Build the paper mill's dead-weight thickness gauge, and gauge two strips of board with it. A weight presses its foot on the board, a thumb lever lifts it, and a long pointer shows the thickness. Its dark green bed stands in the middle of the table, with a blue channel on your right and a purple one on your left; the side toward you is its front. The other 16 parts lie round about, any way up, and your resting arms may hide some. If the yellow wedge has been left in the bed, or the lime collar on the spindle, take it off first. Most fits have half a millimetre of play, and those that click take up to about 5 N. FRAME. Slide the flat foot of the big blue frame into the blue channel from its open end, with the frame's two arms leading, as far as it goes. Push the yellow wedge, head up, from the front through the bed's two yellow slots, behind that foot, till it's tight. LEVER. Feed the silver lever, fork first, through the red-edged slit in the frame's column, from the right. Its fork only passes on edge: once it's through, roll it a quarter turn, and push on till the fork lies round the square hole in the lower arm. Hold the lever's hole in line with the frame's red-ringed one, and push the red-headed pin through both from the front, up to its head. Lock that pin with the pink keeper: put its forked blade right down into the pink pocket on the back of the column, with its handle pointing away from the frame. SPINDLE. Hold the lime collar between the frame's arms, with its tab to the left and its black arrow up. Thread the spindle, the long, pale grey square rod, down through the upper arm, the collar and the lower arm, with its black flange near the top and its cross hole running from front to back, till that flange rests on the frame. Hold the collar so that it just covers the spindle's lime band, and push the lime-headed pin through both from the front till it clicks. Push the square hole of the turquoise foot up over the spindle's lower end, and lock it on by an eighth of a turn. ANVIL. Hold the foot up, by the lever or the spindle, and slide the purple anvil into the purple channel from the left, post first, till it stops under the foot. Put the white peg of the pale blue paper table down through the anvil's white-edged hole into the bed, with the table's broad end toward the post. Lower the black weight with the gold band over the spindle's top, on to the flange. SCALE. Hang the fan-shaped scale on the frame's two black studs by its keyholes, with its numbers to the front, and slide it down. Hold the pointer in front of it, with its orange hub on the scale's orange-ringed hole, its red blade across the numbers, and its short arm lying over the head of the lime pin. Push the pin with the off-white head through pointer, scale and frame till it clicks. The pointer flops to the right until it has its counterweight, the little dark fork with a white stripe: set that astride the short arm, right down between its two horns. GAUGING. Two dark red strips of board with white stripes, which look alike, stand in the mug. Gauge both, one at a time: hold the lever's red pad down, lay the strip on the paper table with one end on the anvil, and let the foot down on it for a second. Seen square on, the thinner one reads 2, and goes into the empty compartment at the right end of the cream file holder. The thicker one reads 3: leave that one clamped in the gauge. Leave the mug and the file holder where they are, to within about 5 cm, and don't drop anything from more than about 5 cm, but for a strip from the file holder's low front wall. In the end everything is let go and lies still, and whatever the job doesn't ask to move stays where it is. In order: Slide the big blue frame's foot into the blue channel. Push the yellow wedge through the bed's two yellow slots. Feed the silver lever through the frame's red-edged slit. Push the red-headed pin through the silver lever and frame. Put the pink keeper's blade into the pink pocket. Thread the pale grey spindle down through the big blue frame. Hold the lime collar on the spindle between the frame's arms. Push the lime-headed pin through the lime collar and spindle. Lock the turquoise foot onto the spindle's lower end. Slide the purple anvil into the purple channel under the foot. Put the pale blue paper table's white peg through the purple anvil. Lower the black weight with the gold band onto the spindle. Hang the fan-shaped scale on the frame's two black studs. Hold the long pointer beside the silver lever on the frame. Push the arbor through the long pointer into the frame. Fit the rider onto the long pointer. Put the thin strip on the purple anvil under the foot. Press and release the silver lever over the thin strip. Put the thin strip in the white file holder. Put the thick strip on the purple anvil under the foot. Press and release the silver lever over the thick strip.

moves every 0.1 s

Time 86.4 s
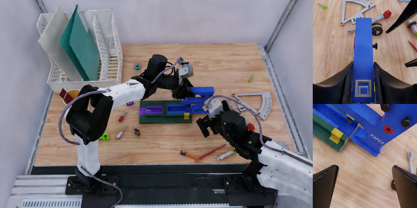C558 R554706366467541585583469547083 L542688383597525504503502400026

hold
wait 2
L499501499499500499490
L498501499
hold
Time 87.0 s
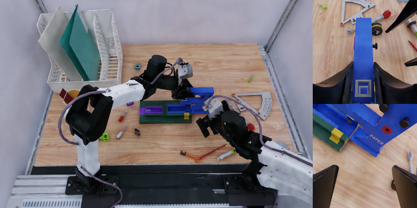C558 R554706366467541585583469547083 L541689383597524503503503400026

hold
L500498501
L501498500
hold
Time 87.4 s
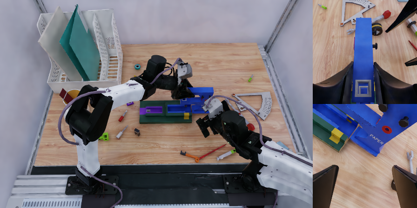C558 R554706366467541585583469547083 L541688383597524503503503400026

hold
hold
hold
L500499501
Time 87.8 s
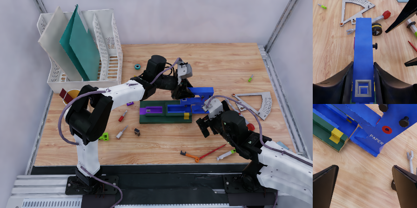C558 R554706366467541585583469547083 L541688383597524503503502400026

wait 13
L499499500
L497500500
L494500500
L491501499
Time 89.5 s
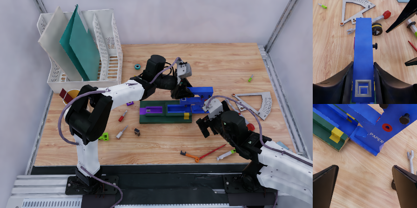C558 R554706366467542585583469547083 L541688384597524504503502400026

L489502499
L488504497
L488507497
L487512498
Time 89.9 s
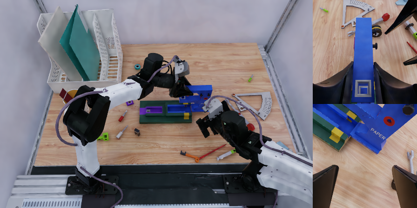C558 R554706366467542585583469547083 L539685383598521502502503400026

L485516499499499503490
L485517500498498503490
L488516500499498503490
L491515500500498503490
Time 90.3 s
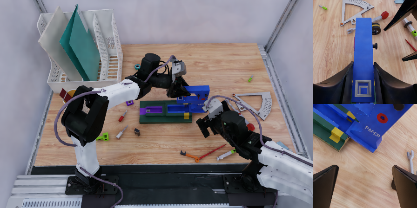C558 R554706366467542585583469547083 L537686383598522502502501400026

L494513499500498503490
L494513499500498503490
L494513499500498503490
L494513499500498503490
L495512500500498502490
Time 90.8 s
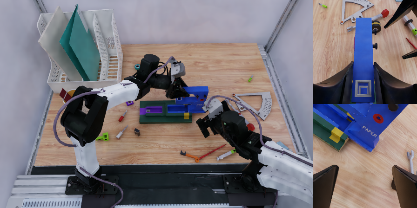C558 R554706366467542585583469547083 L535688383597523503502502400026

L498509500
L500505500
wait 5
L497502499500500501490
L493502499
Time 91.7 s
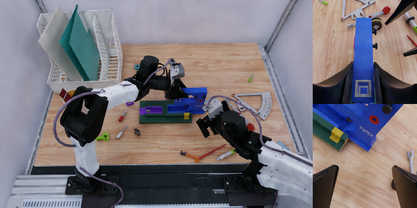C558 R554706366467542585583469547083 L535689383597523504503502400026

L488502499
L485503499499501501490
L479503499
L475503499
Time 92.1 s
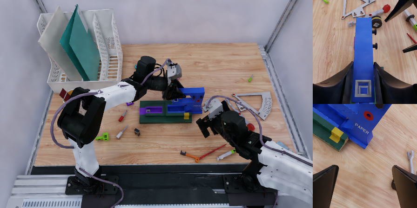C558 R554706366467542585583469547083 L531689383597523504504502400026

L472503498
L470503498499503502490
L470503498499503502490
L471503498499503501490
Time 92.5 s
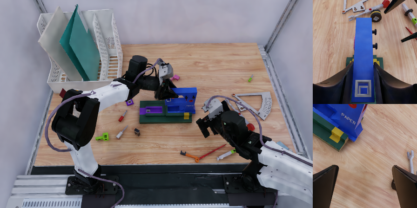C558 R554706366467542585583469547083 L524689383597524504504502400026

L478503497
L481502497
L484502498
L484502498499501501490
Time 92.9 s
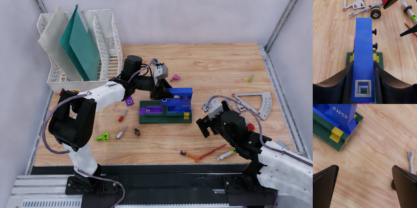C558 R554706366467542585583469547083 L520689383597524504503502400026

L484502498
L483502498
L482502499
L484502499
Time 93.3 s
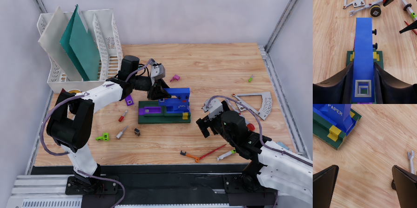C558 R554706366467542585583469547083 L517689383597524504504502400026

L485502500
L488501500
L491501500
L492501500
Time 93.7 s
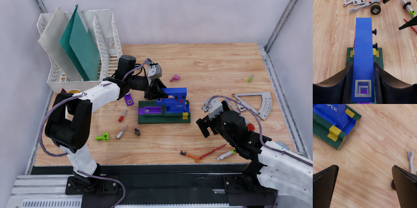C558 R554706366467542585583469547083 L514689383597525504504502400026

L494501500
L495501500
L496501500
L497501500
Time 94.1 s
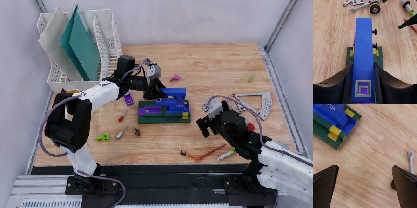C558 R554706366467542585583469547083 L514689383597524503503502400026

L498501500
L498501500
L498501500
hold
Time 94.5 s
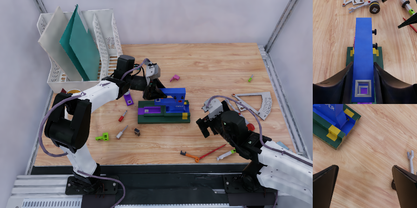C558 R554706366467542585583469547083 L513689383597524503503502400026

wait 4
L504501500
L507501499
L506502499
L505502500
L502502499
L499502499
L497502498
L494501499
L491501500500499501490
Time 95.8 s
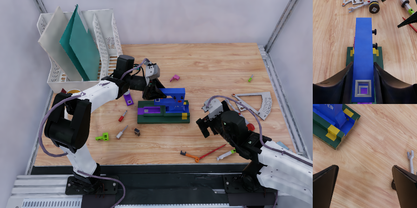C558 R554706366467542585583469547083 L513689383597524503502502400026

L492501500
L494501500
L496501500
hold
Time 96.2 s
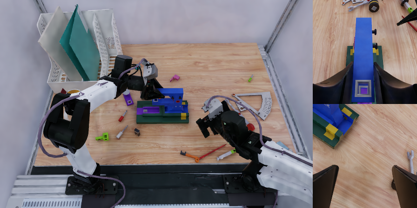C558 R554706366467542585583469547083 L511689383597524502502502400026

hold
L497501500
L494502500
L494502500
L497502499
L499502499
